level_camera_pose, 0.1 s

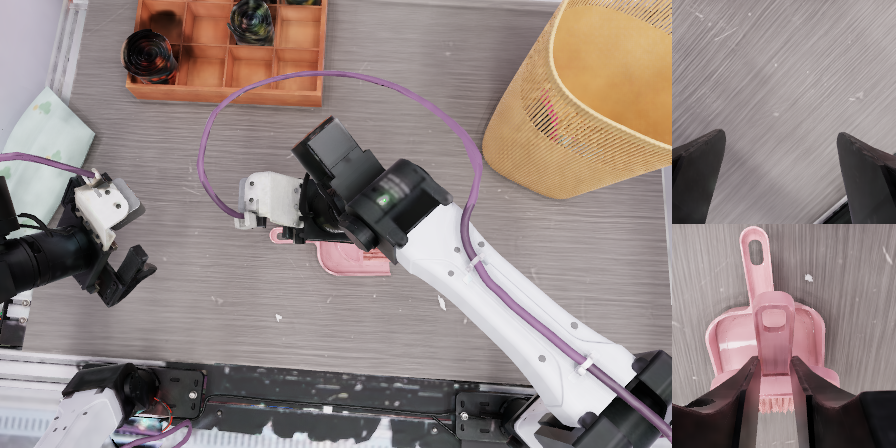R -18 616 119, -48 88 6, 1 -6 100, 22. L -281 593 81, 48 78 39, 65 -2 -76, 81. Camera 751, 0 98 18, 100 0 0
R495654280452588506501494600022 L430648270548578539565498424081

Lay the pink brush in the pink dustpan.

R497657280464593500496498600000 L425642270549574547570500428082
